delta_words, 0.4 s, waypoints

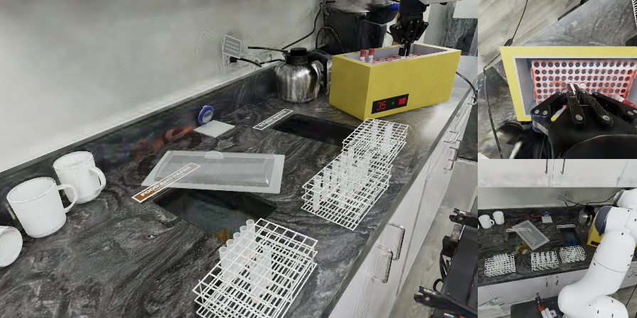R 507 248 1065, 0 100 0, -93 0 -36, 12. Camera 414, -3 49 87, 100 7 0

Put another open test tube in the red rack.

R down 8 away 1 tipaway 0 close 12
